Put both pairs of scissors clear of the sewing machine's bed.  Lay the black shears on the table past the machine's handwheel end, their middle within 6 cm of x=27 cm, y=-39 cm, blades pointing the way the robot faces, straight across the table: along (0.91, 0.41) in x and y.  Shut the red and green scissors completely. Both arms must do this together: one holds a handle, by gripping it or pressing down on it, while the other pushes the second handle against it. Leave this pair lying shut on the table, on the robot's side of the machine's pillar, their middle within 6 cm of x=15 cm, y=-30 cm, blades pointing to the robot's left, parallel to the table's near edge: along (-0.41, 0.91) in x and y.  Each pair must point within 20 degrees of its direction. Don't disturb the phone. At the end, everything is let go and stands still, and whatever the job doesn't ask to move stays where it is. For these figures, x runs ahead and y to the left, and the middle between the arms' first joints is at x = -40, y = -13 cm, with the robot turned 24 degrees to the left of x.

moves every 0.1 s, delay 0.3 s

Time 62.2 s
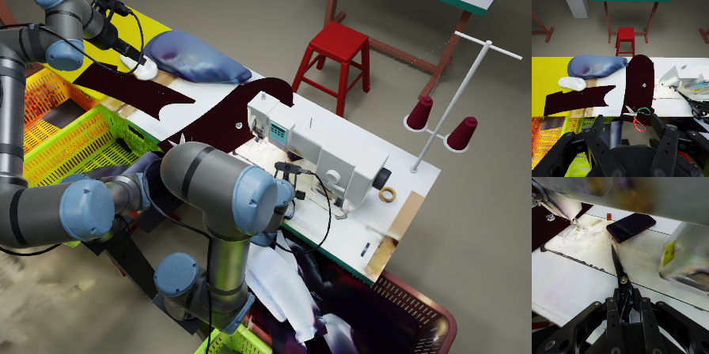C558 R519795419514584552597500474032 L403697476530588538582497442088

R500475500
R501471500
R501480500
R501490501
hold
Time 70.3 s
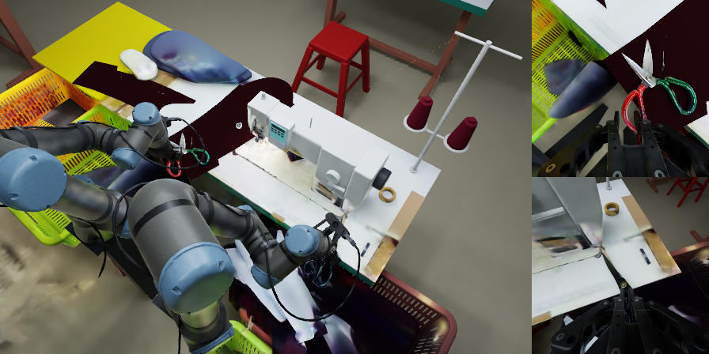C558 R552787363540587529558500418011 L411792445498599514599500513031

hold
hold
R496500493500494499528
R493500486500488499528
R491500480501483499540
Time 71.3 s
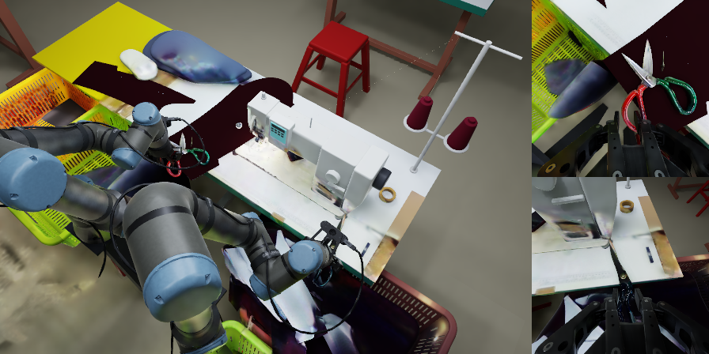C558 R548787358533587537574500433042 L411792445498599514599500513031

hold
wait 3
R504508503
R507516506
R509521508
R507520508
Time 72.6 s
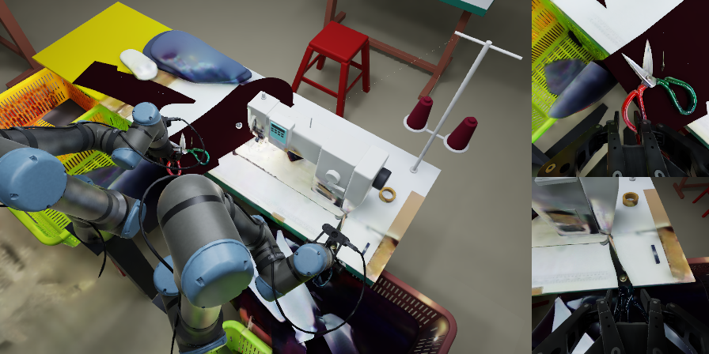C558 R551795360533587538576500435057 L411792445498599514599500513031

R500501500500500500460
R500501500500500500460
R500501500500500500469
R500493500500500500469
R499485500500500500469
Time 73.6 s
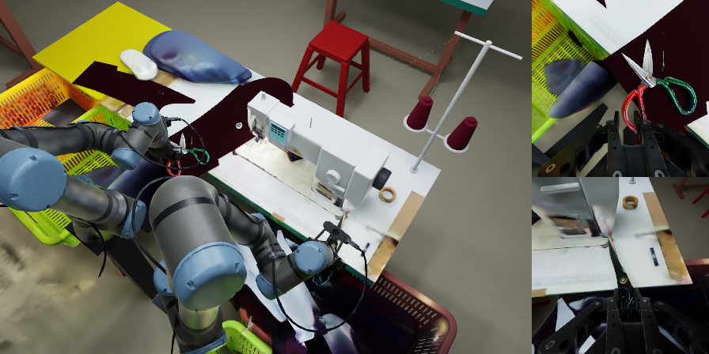C558 R551792361532587538576500435032 L411792445498599514599500513031

hold
R505500493500506500490
R510500486500511500490
R514500480500515500490
R514500480500515500490
R519499495500511500490
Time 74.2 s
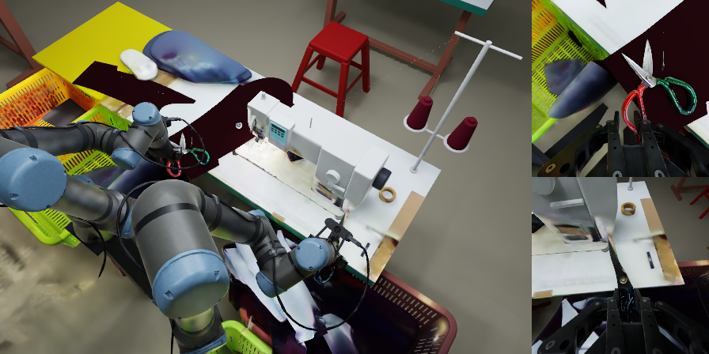C558 R553787360534587537573500432032 L411792445498599514599500513031

R524499510500507500490
R527499529500501500490
R527500536500498500490
R526500542500495500490
R526501541500495500490
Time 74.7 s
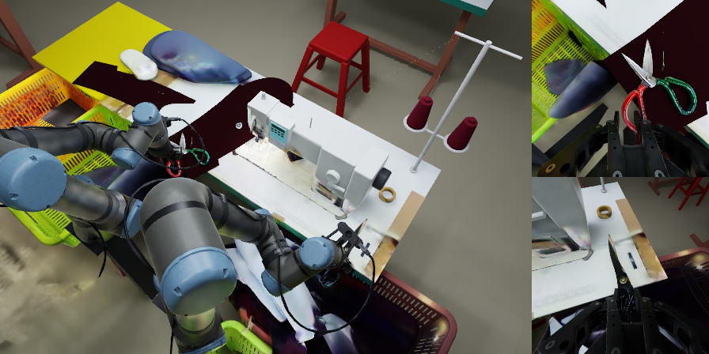C558 R560787356540587530561500421032 L411792445498599514599500513031

R523503540500495500490
R522504539500495500490
R515512529500496500490
R509518519500497500490
R503520507
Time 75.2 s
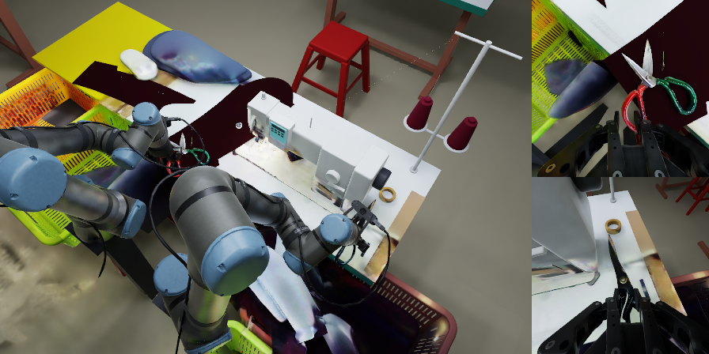C558 R571787373538587533565500424032 L411792445498599514599500513031

R502514504
R501507501
R500503500
hold
hold
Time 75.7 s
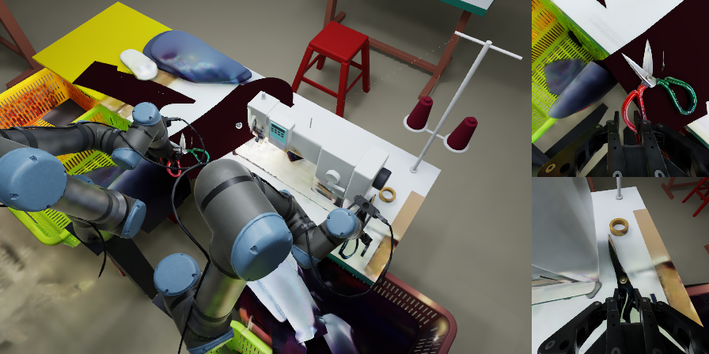C558 R576794381536587534568500427032 L411792445498599514599500513031

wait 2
R500500500500500500523 L499506501
R500501500500500500523 L497512501
R500501500500500500523 L497515501
R500501500500500500517 L498512501
R495488495500500500505 L500507501
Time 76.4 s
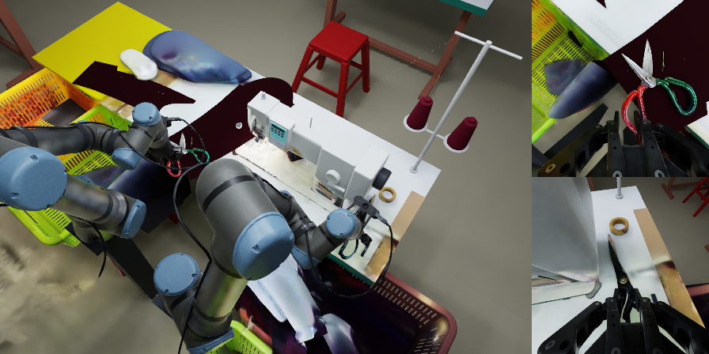C558 R576795381536587534568500427034 L411793445499599514599500513031

R490477491 L500504500
R472471496506490503460 L500502500500501500469
R458475505513481506460 L500502500500501500469
R452485514517474508460 L500501500500500500471
R457492517516475509461 L500500500500499500485
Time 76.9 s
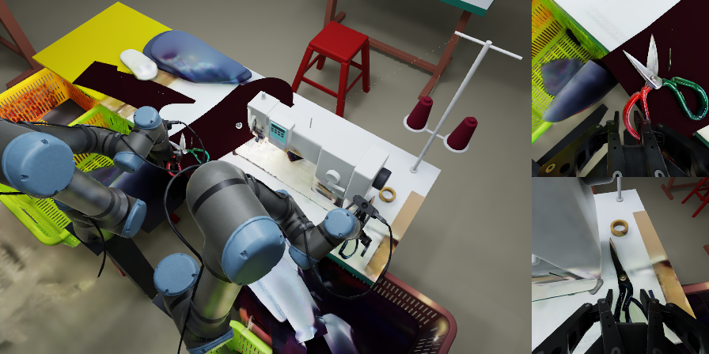C558 R573790380536587535569501428054 L411796445498599514599500513031

R475499512510484506475 L500492500500500500486
R490500505504493503486 L500484500500500500486
R500501500500500500495 L500474501
L500471500
L500480501
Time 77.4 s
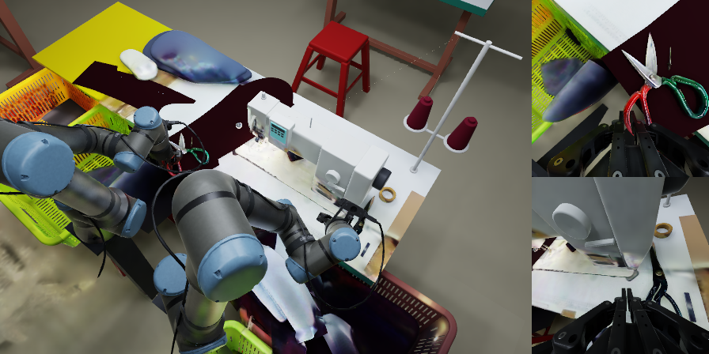C558 R556785385511579560587522455003 L411795445498599514599500512015

L500491501
hold
hold
hold
L512500501500503500490
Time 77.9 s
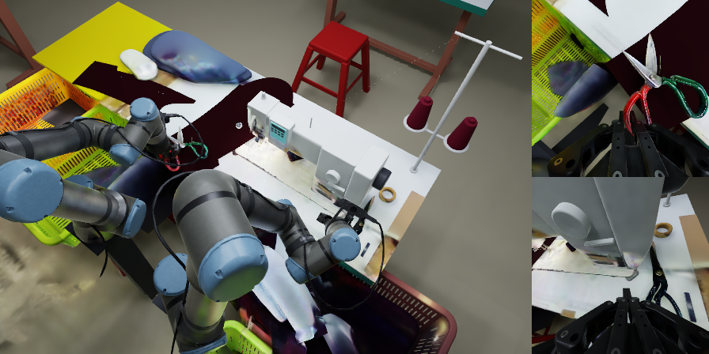C558 R556785385511579560587522455001 L411787445498599514599500512015

L525500501500506500490
L545500494500512500490
L555500486500515500490
L562500474500519500490
L560500468500520500490
L560500464500522500490
L560500465500522500490
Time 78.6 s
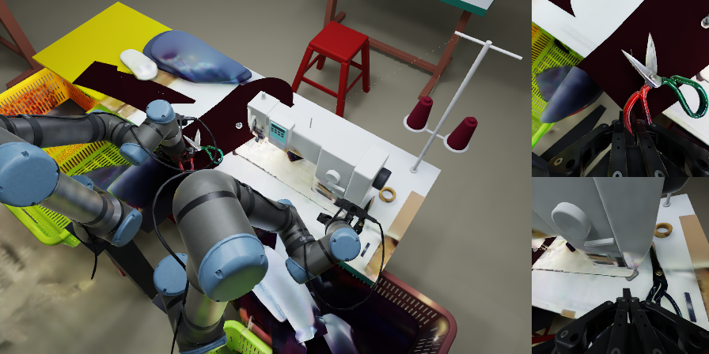C558 R556785385511579560587522455001 L427787442501599514600500497015

L562500466500522500490
L562500467500522500490
R493501510 L565500473500521500490
R486503521 L566501478500520500490
R473506539 L567501488500517500490
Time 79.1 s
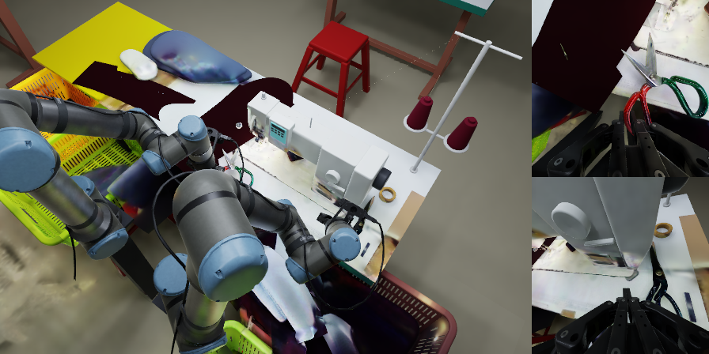C558 R556785385511579560587522455001 L454787427505599513593500464015

R467508548 L564501493500516501490
R463510549 L552500499500512501490
R465510543 L540501499500509500490
R468508531 L520501499500504500490
R470506523 L509501499
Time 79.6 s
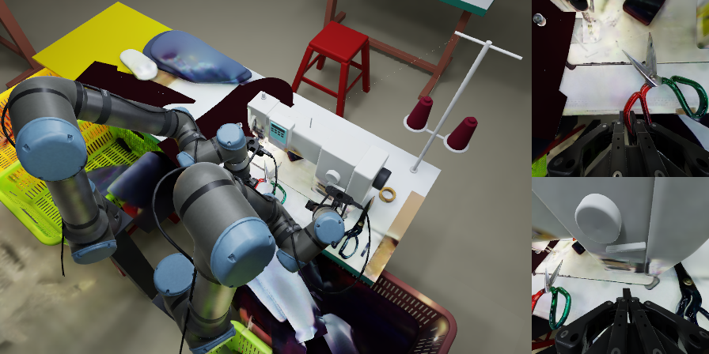C558 R547787399512579560587521455001 L484787420508599511579500439015

R475503507
R478501498
R482500489
R482500488
R482500488
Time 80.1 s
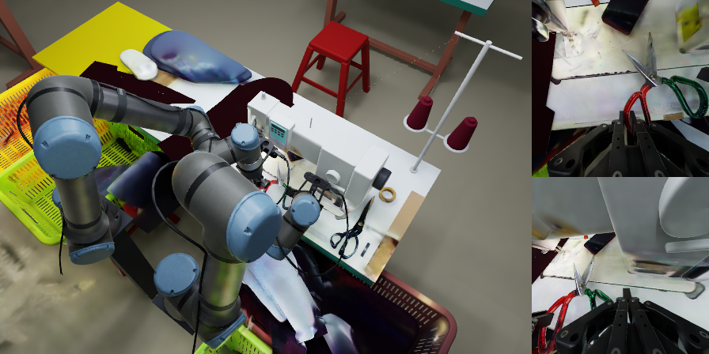C558 R533790410511579560587522455001 L492787420509599510576500435015

R481500490
R481500492
R480499493
R479499494
R479499496
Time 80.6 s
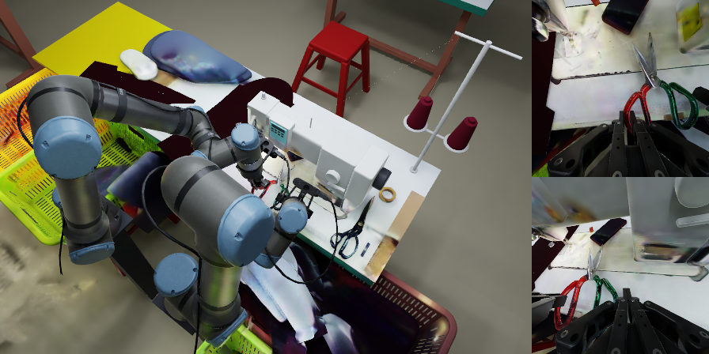C558 R525790405511579560587522455001 L492787420509599510576500435015

R481500497
R484500498
R486500498
R488500499
R493500500
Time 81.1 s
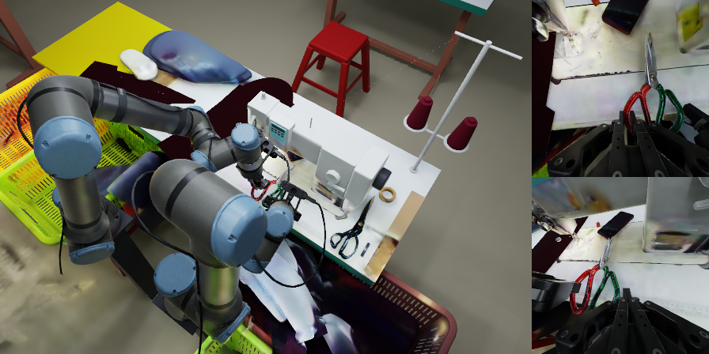C558 R516790403511579560587522455001 L492787420509599510576500435015

R497500500
R502499499
R506499497
R509500496
R511500495
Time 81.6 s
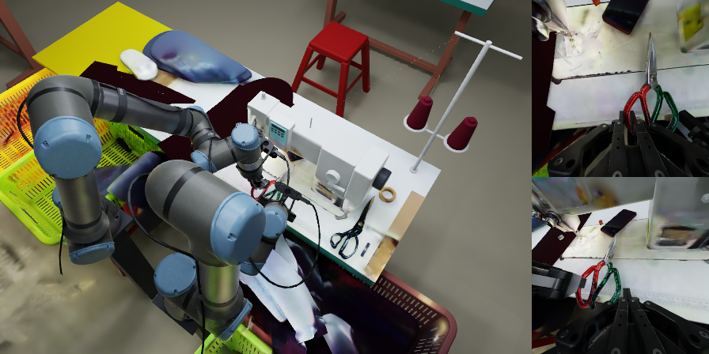C558 R512790402512579560587521455001 L491787420508599511576501435015

R507501497
R503500499
hold
hold
hold
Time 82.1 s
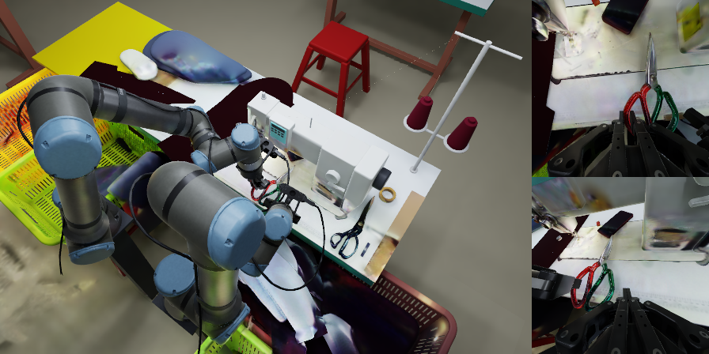C558 R515789401512579560587521455001 L491787420509599510576500435015

hold
R509497491
R518494482
R532488467 L508500492499492498490
R539486459 L517500485497484496490
R545483451 L530501473497470494490
R546483450 L538501467497463494490
R546482449 L544502460498456496490
